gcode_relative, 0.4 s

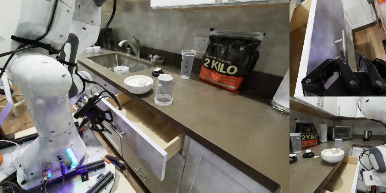R 213 30 -119, 37 -71 -60, -85 1 -53, 29. Camera -10 -486 380, 56 66 -49, 76 -64 1

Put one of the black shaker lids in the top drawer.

G91 G1 X0.3 Y2.0 Z3.8 A-0.3 B-0.3 C0.2 S28.6
